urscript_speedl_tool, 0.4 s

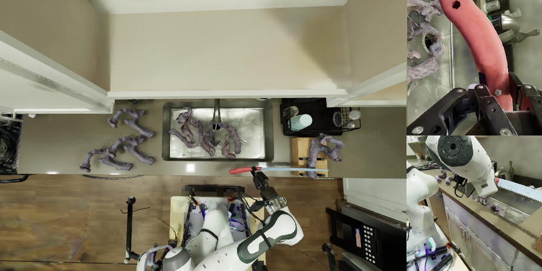R 206 947 -89, -41 43 81, 4 -88 48, 30. Camera 1150, -6 99 10, 100 6 0

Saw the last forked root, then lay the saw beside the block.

speedl(in_tool([0.129, 0.012, 0.056, 0.56, -0.01, 0.26]), a=5)
rq_move(255)
